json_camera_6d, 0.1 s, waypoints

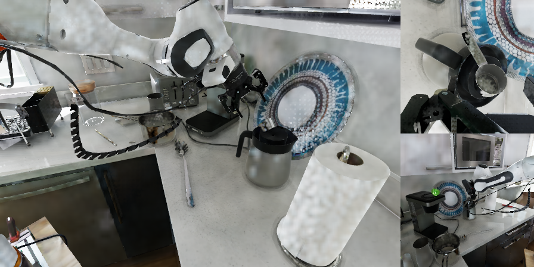R 164 -80 673, 55 62 56, 81 -57 -17, 81. Camera 548, -3 -85 -52
{"arm": {"position": [0.164, -0.080, 0.673], "rotation": [-0.213, -0.541, 0.814, 0.807, -0.567, -0.165], "gripper": 0.081}}

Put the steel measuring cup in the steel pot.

{"arm": {"position": [0.179, -0.077, 0.659], "rotation": [-0.090, -0.579, 0.810, 0.835, -0.487, -0.256], "gripper": 0.081}}
